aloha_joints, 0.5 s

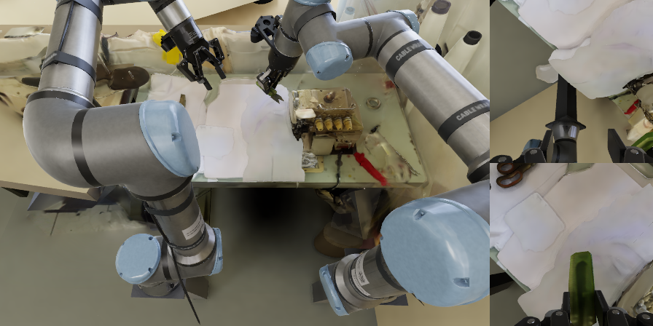R joints 108 -89 93 -105 -81 -25, 465 5 327, 13 21 -97, 70 -71 -6, 27. L joints -80 -101 -76 -126 65 -34, 462 160 351, -41 -50 -77, 77 -64 0, 55. Camera -123 50 939, 48 3 -88, 3 -100 -2
[-1.402, -1.766, -1.319, -2.195, 1.137, -0.596, 0.62, 1.888, -1.552, 1.625, -1.830, -1.414, -0.440, 0.31]

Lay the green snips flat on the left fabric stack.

[-1.402, -1.766, -1.319, -2.195, 1.137, -0.596, 0.62, 2.119, -1.418, 1.497, -1.870, -1.456, -0.338, 0.00]
